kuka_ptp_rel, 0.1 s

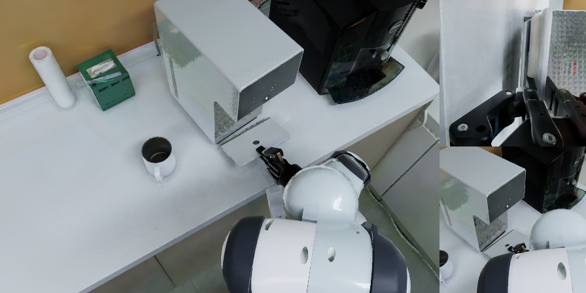R joints -26 28 -20 -131 123 114 -67, 538 -317 50, 94 13 -33, 32 5 94, 11. Camera 155 26 1019, 41 -23 -88, -48 -88 0

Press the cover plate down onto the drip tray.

PTP_REL {A1 -0.01, A2 -0.06, A3 0.02, A4 -0.03, A5 -0.03, A6 0.03, A7 0.01}
GRIP(0.2)
